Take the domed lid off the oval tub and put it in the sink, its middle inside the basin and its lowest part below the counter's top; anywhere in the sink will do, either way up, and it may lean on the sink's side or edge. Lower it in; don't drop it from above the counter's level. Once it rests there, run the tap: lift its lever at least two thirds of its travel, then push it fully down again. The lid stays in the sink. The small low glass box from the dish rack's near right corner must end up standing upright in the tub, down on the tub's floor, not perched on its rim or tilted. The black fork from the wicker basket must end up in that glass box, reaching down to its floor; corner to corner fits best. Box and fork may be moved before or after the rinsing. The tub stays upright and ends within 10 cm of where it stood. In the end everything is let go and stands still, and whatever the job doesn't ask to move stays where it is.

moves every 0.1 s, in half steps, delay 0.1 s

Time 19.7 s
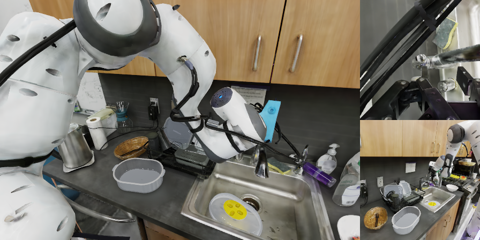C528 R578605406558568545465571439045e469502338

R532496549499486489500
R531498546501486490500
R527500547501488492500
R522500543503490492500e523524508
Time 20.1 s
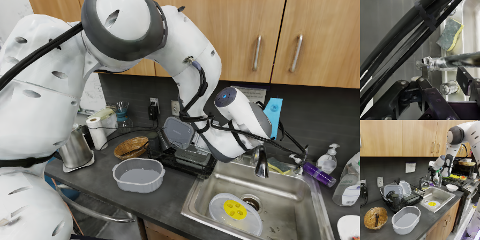C528 R581604408558567546469571437045e472504337

R517500539502492494500
R514500534502494494500
R515498530504496495500
R515496530504498495500
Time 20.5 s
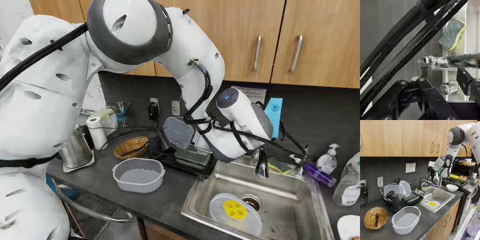C528 R581605408558566547471571436045e473505337

R513496530
R512500527
R508504520
R506504513
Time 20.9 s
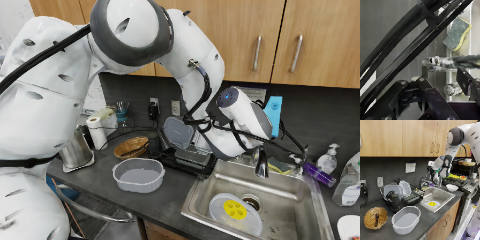C528 R583604411559565548472572437045e473506338

R502502507
R499498504
R497496501
R497496497
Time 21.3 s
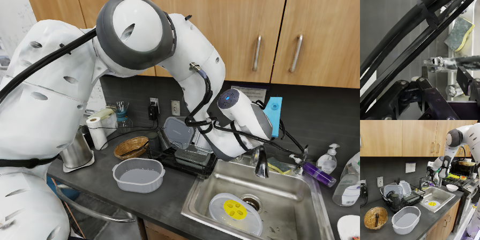C528 R583605413559564549473573437045e474507339

R497496497
R497498495
R497498495
R497500497
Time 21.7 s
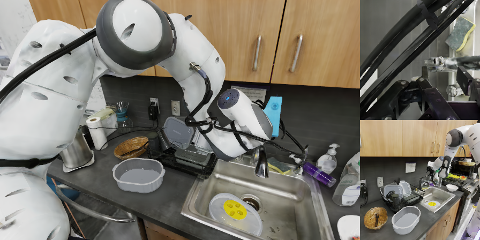C528 R583604413559564549473573437045e474507339

R497500497
R497502497
R497502497
R511520510
R528540524
R541554535
R555562545
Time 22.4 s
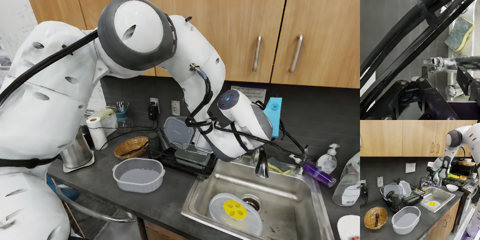C528 R584607414558565549474572436045e476510339

R563552552
R565538557
R558508561
R551484561
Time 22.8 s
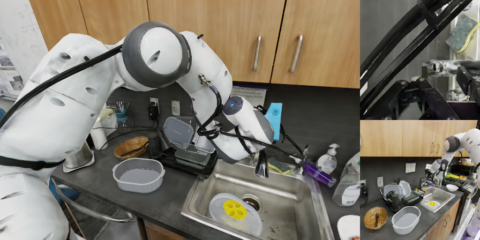C528 R589614421558565549474572436045e481516340

R547466556
R546454551
R540456538
R535460528
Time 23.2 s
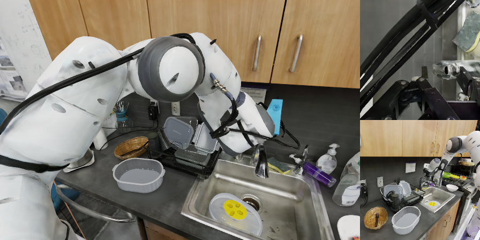C528 R593612427557566549471572437045e486519336

R528468518
R525476513
R525476513
R525478513
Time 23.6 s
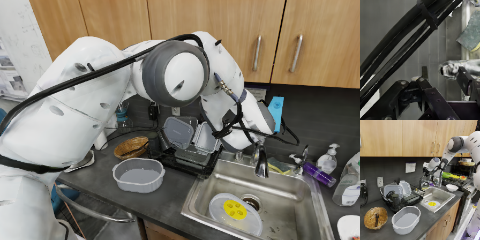C528 R593611428557566549471572437045e488519334

R524480510
R520484504
R515492499
R508496496
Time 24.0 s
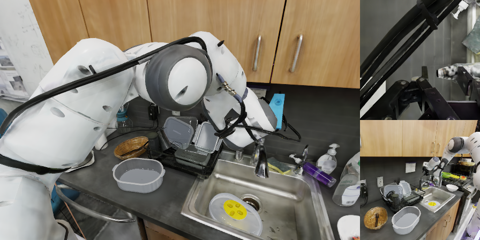C528 R596608430559564549473573437045e489520334

hold
hold
R496502501
R496502501
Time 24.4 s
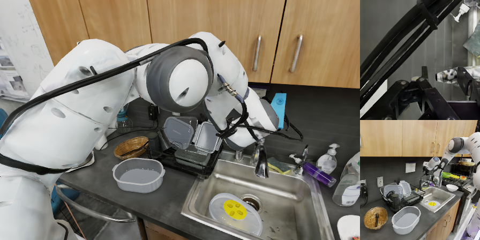C528 R597608429559564549473573437045e489520334

R496502501
R496502501
R496502501
R496502501
R496502501
R496502501
R489510482
R483518461
R483518463
R473526453
R470526452
R468528451
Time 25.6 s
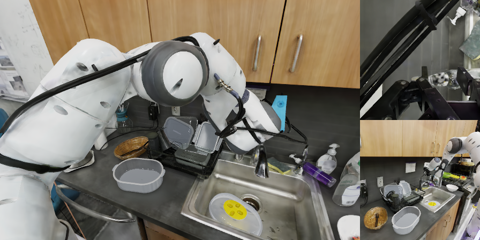C528 R596609425560563549476573436045e486520337

R472526457500502506500
R471528459500504506500
R473530460502504507500
R471532459502504507500
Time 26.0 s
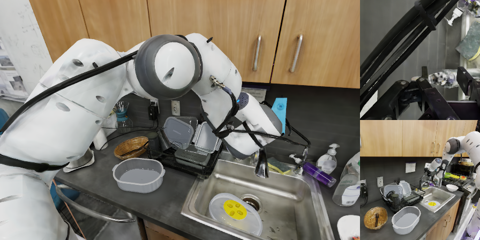C528 R595611422560563549476573436045e485519339

R473532461502504507500
R475534462500502506500
R476534465
R478532465
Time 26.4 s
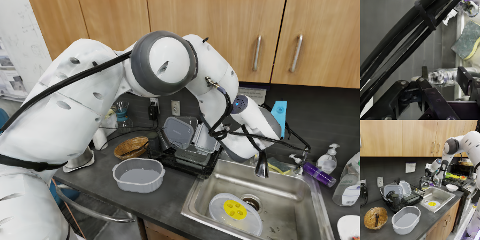C528 R594612420559564549475573436045e483519340

R478530470
R481526475
R482522477
R484522480
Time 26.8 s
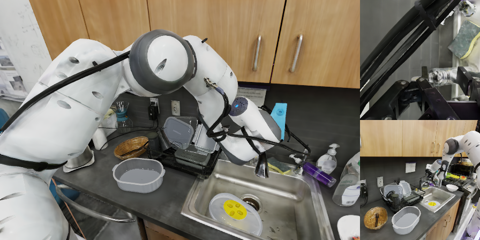C528 R593613419559564549474573436045e483519341

R485520480
R485520480
R487518483
R489512488
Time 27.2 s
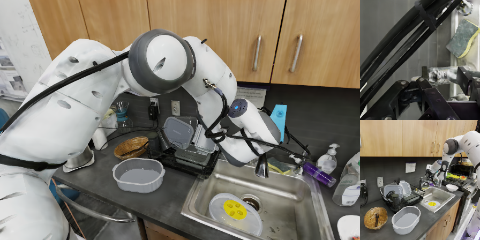C528 R592615417559564549473573437045e482519341

R494506494
R497502497
R499502497
R499502497
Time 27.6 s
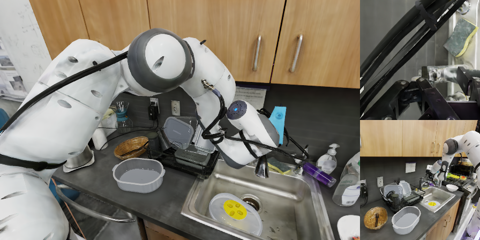C528 R591616416559564549473573437045e482519342

R499502497
R499502497
R499502497
R499502497
R499502497
R499502497
R499502497
R502498501
R503494505
R505488510
R506484515
R498474506
R492462497
R477442482
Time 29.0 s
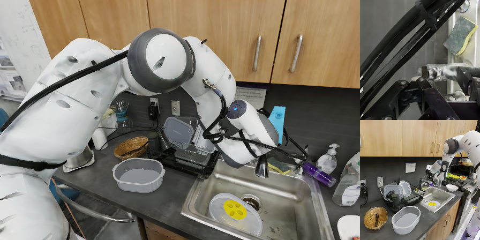C528 R590615417558565549473572436045e481516341

R460424468
R437424469503510503500
R416430474508516509500
R411440488511520512500e418416486
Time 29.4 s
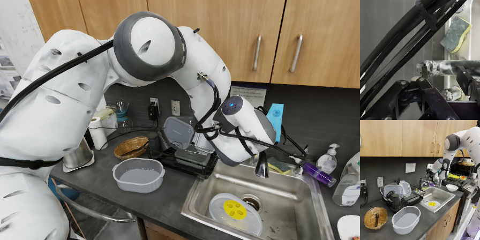C528 R582610412558567547468571437045e474509341

R406460505513526517500e419428490
R406476511514532521500
R427480512511528518500
R427482516511530518500
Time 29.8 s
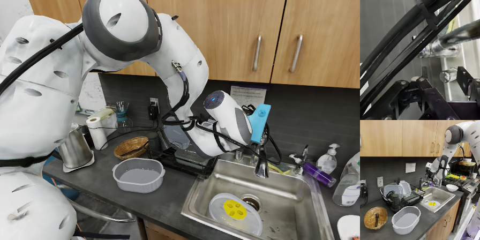C528 R567611414556570543454570446045e464503342

R429482517513534519500
R444478517513532517500
R437480524515534520500
R434480527516536522500
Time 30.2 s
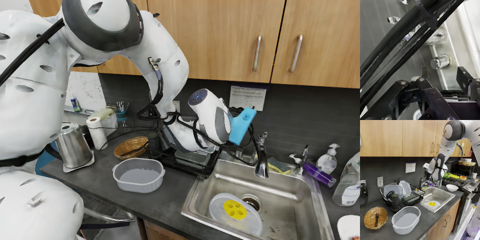C528 R557614415555574539443567453045e457500343

R446476524517532518500
R440478529516534520500
R436480529518536521500
R446476529517532518500
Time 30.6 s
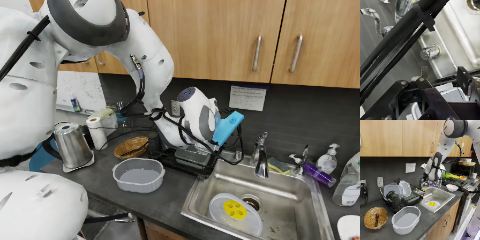C528 R546617416552578535430562466045e450498344

R438478534516534520500
R434480535518536521500
R444476534517532518500
R437478536518534521500
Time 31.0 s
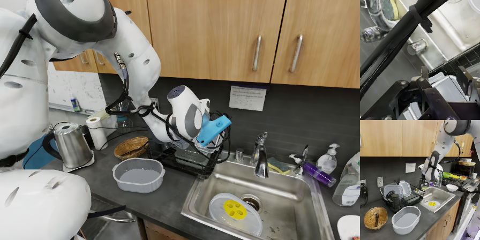C528 R533620419548582531419555481045e443496345

R433480537518536521500
R446476537517532518500
R438478541518534521500
R433480543520536523500
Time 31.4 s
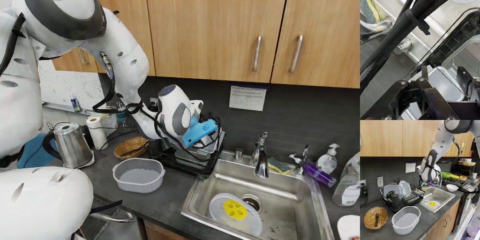C528 R523622420544585528412547495045e438495344

R443478540518532521500
R435478544518534521500
R428482546520536523500
R437480544518532521500
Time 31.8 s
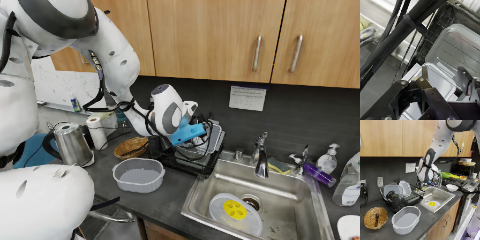C528 R514624422540588526409539509045e434494344

R431484549518532521500
R426486551520534523500
R432486551518532521500
R434494560516530520500
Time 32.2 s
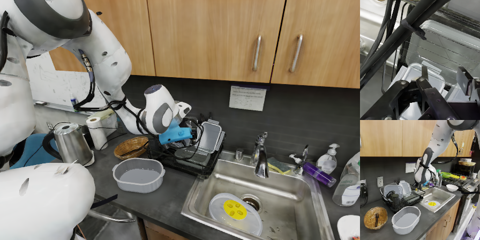C528 R501628425535590526407529525045e431494344

R438502568517528518500
R443508572516526516500
R458506570515522513500
R476510572512518508500
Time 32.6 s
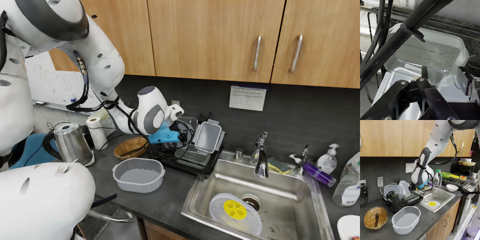C528 R491631428530592526408521533045e429495345

R491510573509514505500
R501508574509512503500
R508508572508512501500
R508504570508510501500
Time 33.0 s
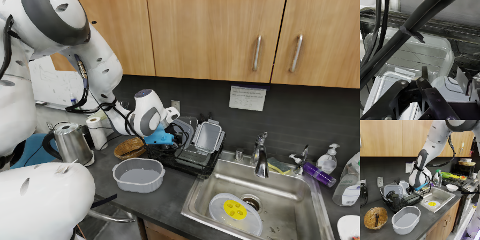C528 R488635431529592526409519536045e428497348

R509500568508510501500
R507498568510508501500
R506498565510508501500
R506496565509508503500
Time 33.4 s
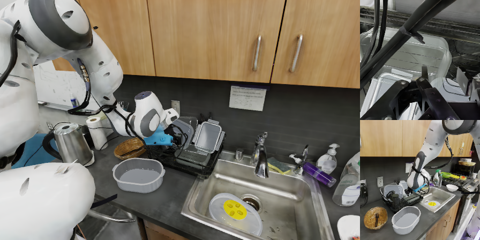C528 R487638433529592526409519537045e427500350

R508494564510508501500
R512488561510508501500
R513486557510508501500
R512484554510508501500
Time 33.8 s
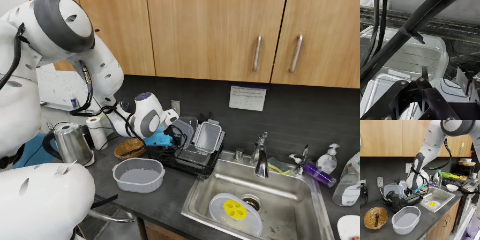C528 R486639434529592525409518537045e427501352

R512482552510508501500
R512482552508508501500
R512484548508506501500
R508488539506504500500
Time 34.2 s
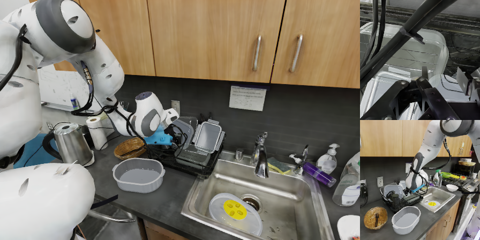C528 R487638438529592527410517540045e427502352

R503492522
R501496511
hold
hold
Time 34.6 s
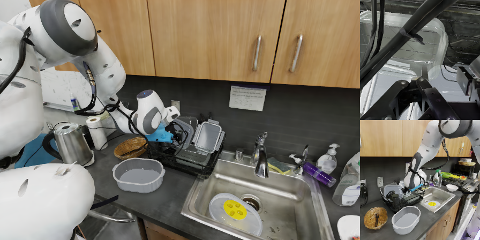C528 R488637441530591529410516541045e428503353

R497500495
R497500495
R497498495
R497498495
R497498495
R497498495
R497498495
R497498495
R497520501498500499495
R497540508500502500495
R500552513500502500495
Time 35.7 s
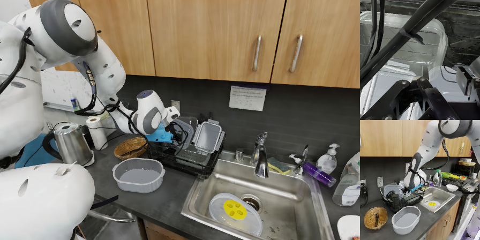C528 R487640440529592527410516541040e428504355

R506558519
R515544524
R522538528
R524532529505502497500
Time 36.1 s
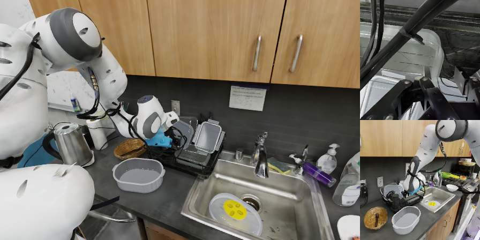C528 R487646440529592526410516541039e428507357

R522530530505502497500
R518522527505502497500
R517520527505502497500
R515520526507500498500
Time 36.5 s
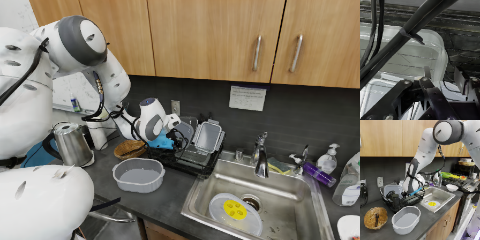C528 R488649441529592525411516542039e429510359

R515522526507500498500
R517524525507500498500
R518522523505500497500
R516516522506500496500
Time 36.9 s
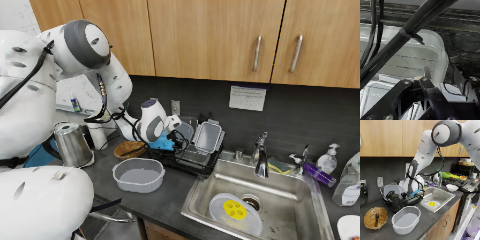C528 R489651442528592525411516542039e430511361

R514510521506500496500
R510506520506500496500
R510508520505500497500
R510508520505500497461
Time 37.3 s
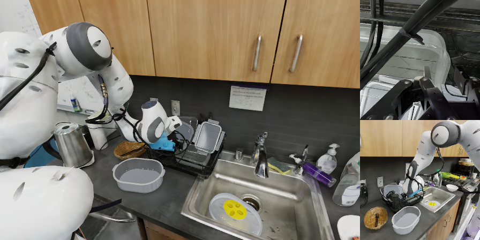C528 R489652443529592526411516542039e431513362

R509508518505500497461
R506510513503500499464
R504508506503500499474
R502502501500500500483
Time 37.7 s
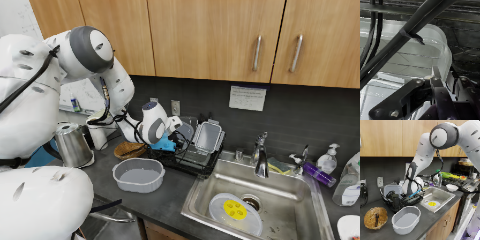C528 R490653445530591528411517542007e431514363

R500496500500500500492
R499496497499500502492
R499496497499500502492
R499496496
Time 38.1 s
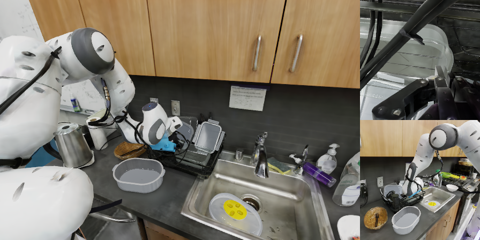C528 R491653445530591528411516543007e431515363

R499496496
R497496495
R497496495
R497496495
R497496495
R497496495
R499476502
R502456507
R502418507
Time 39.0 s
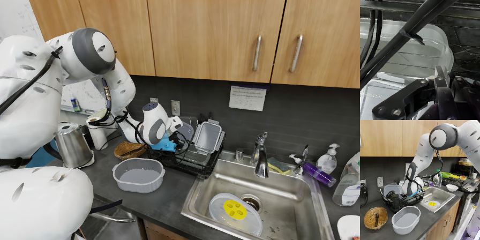C528 R491652445529592527411515543007e431513362

R504380506
R490352491
R473338472
R446378446
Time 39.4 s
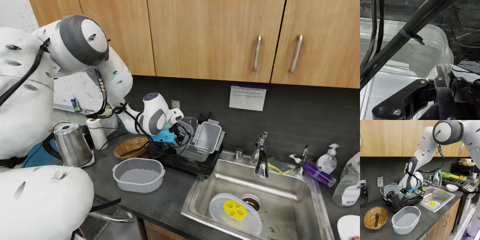C528 R492638447530591528411516544007e429506356

R427422427
R417462414
R435482428
R440486434
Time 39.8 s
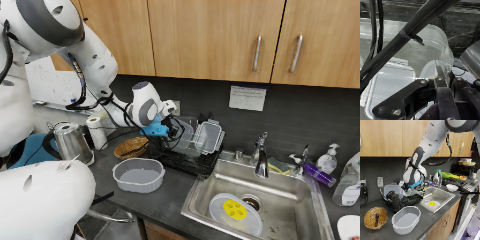C528 R481630437528592526411516542007e422497347

R444480441506500496492
R438476439506500496492
R446476453508498496492
R442476453509498499492
